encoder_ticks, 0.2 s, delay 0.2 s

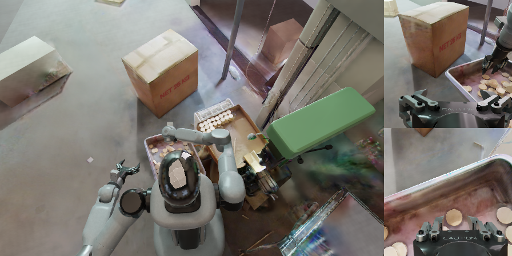R joints 6 87 -68 65 142 -12 63, 506 100 580, 21 3 -98, -8 -100 -5, 46. L joints 133 -53 -70 -136 -45 17 9, 299 331 784, 79 -20 -58, -24 -97 0, 101. Camera -144 -34 2044, 46 -2 -89, -5 -100 -1
2116,3035,1270,2789,3661,1909,2769,46,3564,1446,1257,502,1531,2243,2147,101

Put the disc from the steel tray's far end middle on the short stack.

2102,3045,1267,2761,3650,1902,2751,47,3564,1446,1257,502,1531,2243,2147,101
